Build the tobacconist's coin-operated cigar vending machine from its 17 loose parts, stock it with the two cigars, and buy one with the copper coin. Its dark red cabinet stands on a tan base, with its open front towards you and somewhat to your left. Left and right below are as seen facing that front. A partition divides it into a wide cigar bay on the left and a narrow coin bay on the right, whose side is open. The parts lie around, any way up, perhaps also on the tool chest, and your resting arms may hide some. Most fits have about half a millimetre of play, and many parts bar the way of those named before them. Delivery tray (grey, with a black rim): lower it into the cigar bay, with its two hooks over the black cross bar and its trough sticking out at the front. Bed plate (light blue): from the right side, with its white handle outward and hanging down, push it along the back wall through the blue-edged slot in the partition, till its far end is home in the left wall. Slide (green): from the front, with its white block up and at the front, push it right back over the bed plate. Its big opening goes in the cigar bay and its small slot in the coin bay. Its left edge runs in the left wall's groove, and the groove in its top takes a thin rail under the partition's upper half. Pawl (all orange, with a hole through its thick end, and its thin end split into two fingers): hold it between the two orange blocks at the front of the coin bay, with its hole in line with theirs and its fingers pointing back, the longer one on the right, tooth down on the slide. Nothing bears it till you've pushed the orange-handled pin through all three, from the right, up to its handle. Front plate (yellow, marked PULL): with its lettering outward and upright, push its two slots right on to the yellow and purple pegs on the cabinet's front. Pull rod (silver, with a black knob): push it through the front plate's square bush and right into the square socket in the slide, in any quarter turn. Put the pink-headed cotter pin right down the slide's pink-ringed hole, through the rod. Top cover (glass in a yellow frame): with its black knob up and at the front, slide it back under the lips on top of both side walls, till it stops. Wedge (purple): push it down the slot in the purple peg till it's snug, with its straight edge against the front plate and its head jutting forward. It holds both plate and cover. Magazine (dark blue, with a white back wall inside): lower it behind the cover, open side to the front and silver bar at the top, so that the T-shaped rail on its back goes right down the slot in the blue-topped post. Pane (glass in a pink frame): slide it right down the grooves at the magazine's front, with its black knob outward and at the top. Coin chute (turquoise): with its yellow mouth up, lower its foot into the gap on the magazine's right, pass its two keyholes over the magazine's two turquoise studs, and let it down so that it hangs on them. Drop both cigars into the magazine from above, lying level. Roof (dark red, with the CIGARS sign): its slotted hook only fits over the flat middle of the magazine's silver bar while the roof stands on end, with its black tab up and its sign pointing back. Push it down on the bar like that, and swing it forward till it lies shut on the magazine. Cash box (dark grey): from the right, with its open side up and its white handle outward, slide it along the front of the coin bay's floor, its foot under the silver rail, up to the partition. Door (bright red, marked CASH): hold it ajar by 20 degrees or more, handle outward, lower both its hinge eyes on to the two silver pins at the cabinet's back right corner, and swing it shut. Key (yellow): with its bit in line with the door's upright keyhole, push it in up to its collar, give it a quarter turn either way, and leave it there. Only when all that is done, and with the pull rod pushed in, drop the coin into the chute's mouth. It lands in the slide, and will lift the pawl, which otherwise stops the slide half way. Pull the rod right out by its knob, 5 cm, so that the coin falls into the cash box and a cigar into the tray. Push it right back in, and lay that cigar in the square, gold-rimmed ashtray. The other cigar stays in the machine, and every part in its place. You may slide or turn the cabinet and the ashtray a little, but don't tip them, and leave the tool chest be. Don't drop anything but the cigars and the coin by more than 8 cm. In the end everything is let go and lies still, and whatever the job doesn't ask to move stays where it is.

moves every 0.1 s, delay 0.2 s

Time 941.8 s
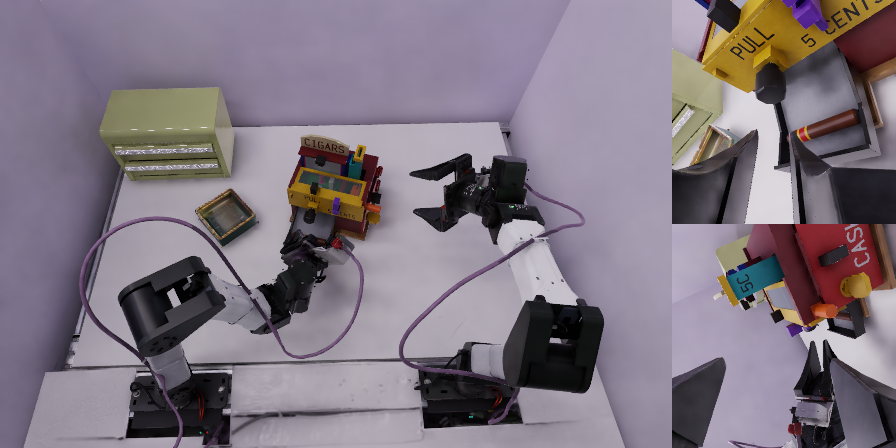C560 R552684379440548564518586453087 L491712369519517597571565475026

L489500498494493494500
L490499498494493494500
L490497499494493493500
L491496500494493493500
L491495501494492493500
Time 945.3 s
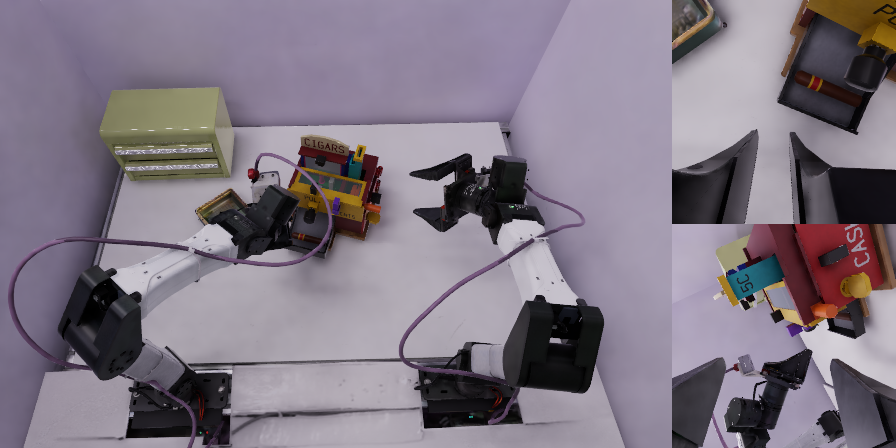C560 R552684379440548564518586453087 L475709367501578562598487515026

L494508502481477486500
L496508502481476486500
L497509502481476486500
L498508502481475486500
L499508503482476487500
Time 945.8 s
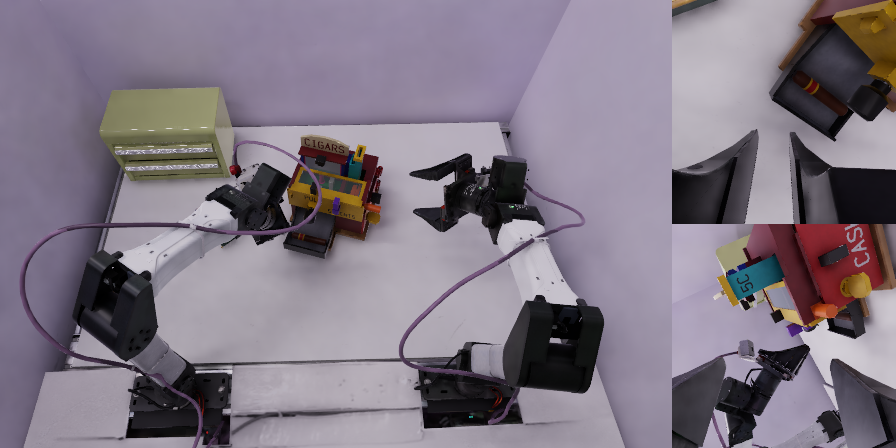C560 R552684379440548564518586453087 L474711369502588548590477538026

L500508503482476487500
L499507502485481491500
L499507501486481491500
L500506502486482492500
L499506503487482492500
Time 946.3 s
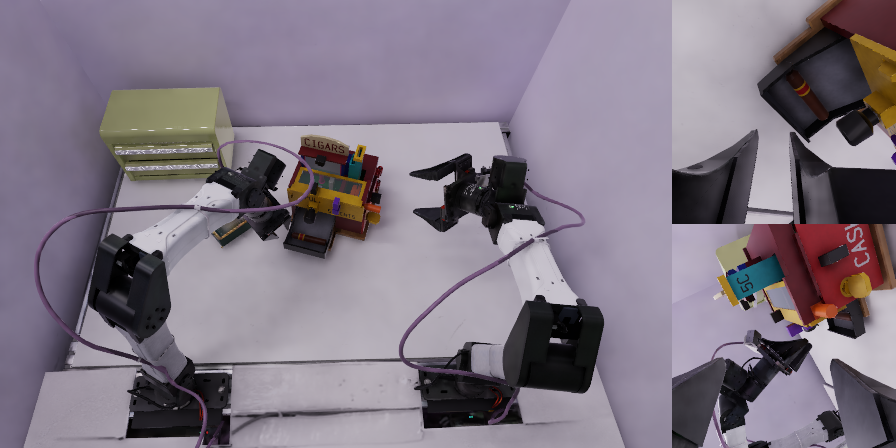C560 R552684379440548564518586453087 L476713370507594533573473563026

L498505503489486495500
L495505500492490498500
L494503499494493500500
L494502501496495500500
L494502501496495501500
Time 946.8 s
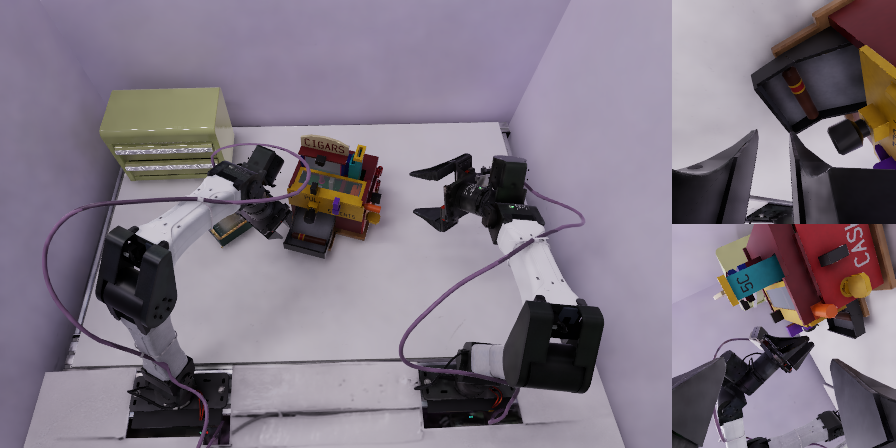C560 R552684379440548564518586453087 L478714371510596526563474573026

L494502502496496501500
L494503502497496501500
L494503500497497501500
L496503498
L499501498
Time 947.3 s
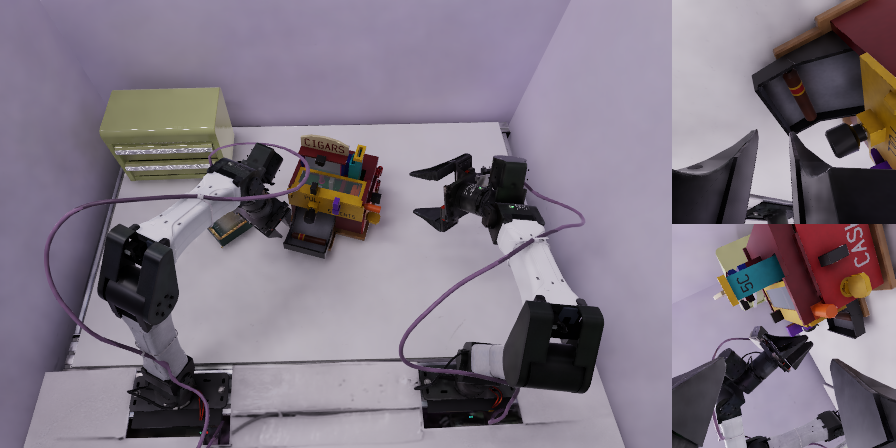C560 R552684379440548564518586453087 L477714371510597524561475575026

hold
hold
hold
hold
hold
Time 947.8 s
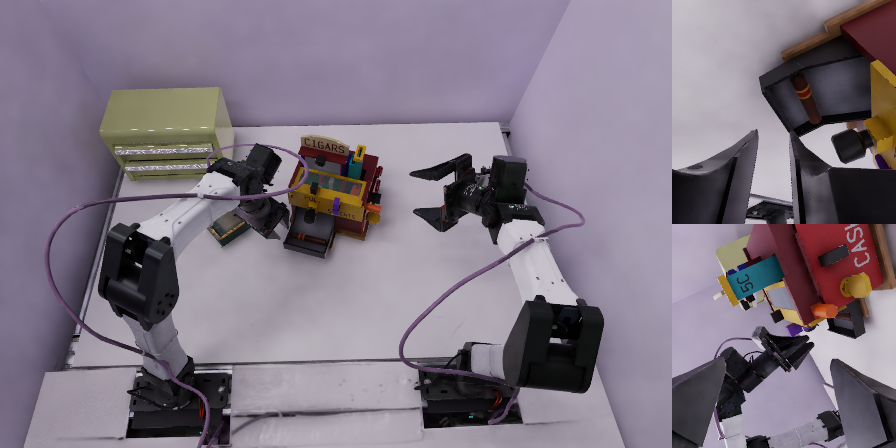C560 R552684379440548564518586453087 L476714371509597522560477577026

hold
L504502503497495497500
L507504506493490493500
L511506507490485491500
L511507506487483490500
L511506503487483490500
L513504502487483490500
L512503501488485491500
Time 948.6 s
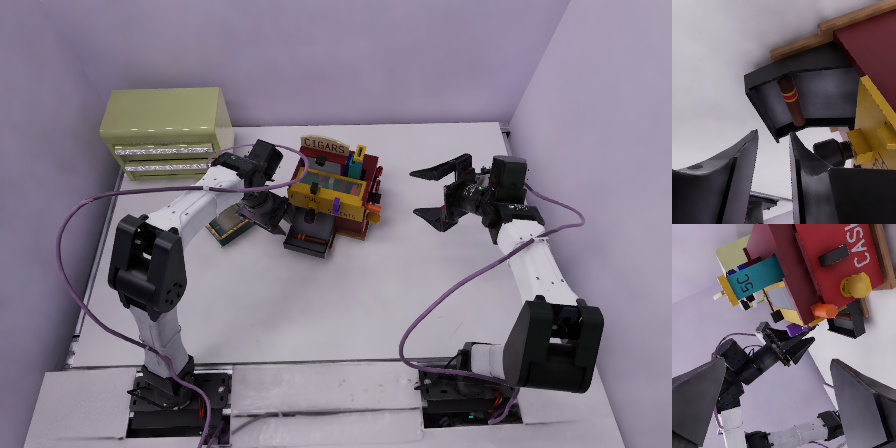C560 R552684379440548564518586453087 L479716374514598515547480586026

L511503501489486492500
L509503501491489493500
L508502502493491494500
L507504502495494495500
L507505502497496496500
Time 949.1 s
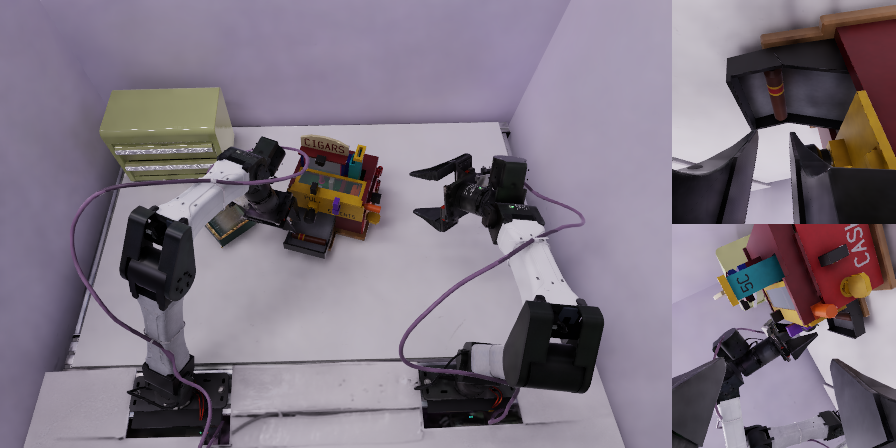C560 R552684379440548564518586453087 L484718376520598507532486594026

L505505501498497497500
L503506500498498498500
L503508498
L502510496498499500500
L501511495
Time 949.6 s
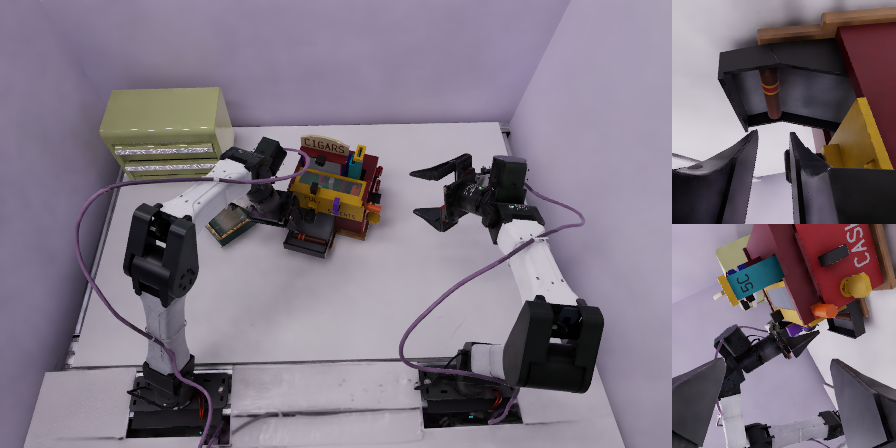C560 R552684379440548564518586453087 L485719376522597506528488595026

L501511494
L501511494
L501509495
L501508495
L501508494
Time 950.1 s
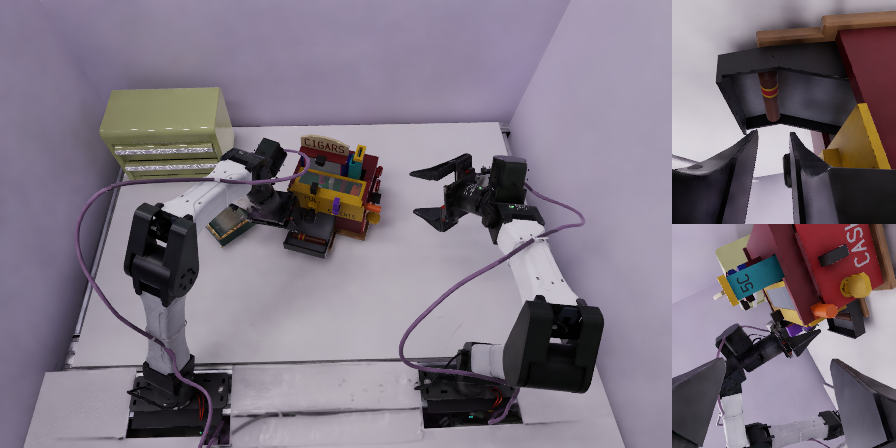C560 R552684379440548564518586453087 L485720377522597506527488595026

L501508494
L501507495
L501504497
hold
hold
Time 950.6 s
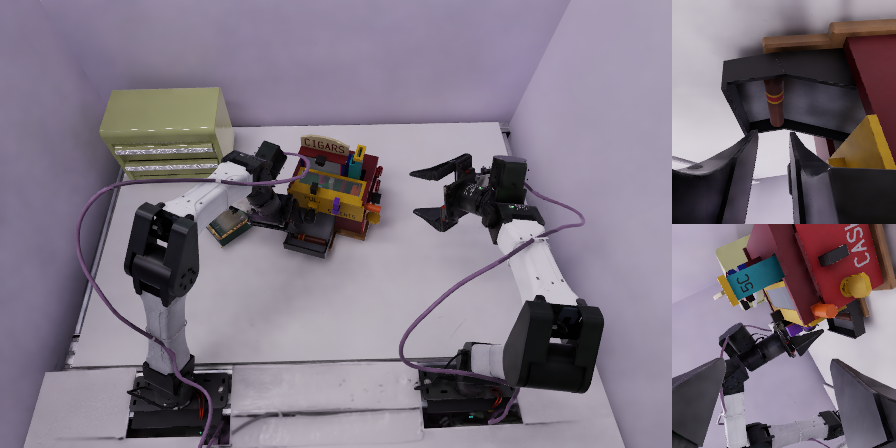C560 R552684379440548564518586453087 L485722376522597505527489596026

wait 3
L502505499499501500500
L504511499
L505517499
L506519499498501500500
L505514501
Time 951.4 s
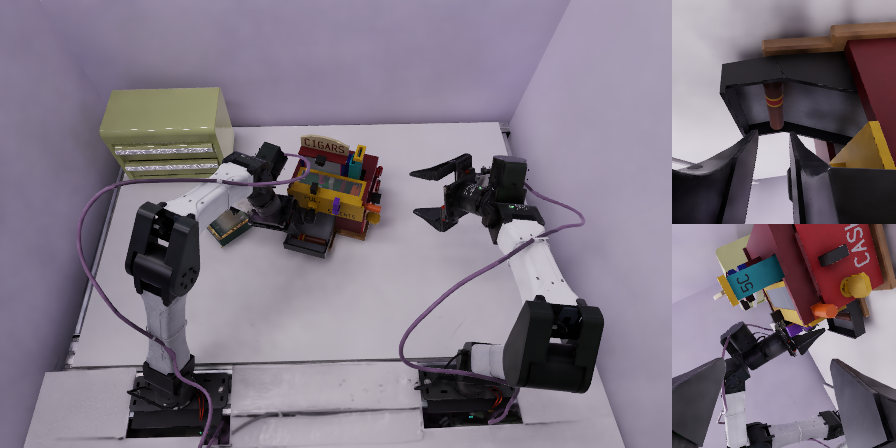C560 R552684379440548564518586453087 L485724375522598504527490596026

L504509503
L503506503
L503505502
L503507501
L503509500
